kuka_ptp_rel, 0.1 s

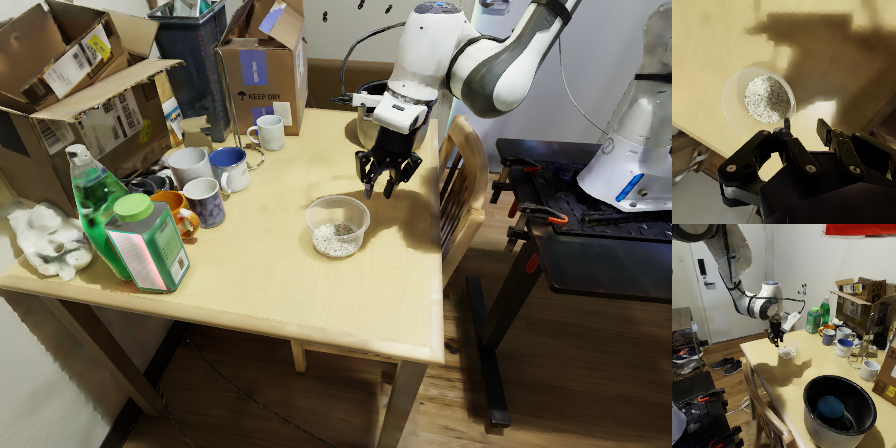R joints 1 21 15 -130 -10 162 -91, 561 177 124, 19 9 -98, -89 -40 -21, 39. Camera 577 784 590, 9 -73 -68, -99 -12 0

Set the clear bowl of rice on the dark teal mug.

PTP_REL {A1 0.35, A2 -0.05, A3 -0.31, A4 0.02, A5 0.26, A6 0.04, A7 -0.15}
GRIP(38.9)
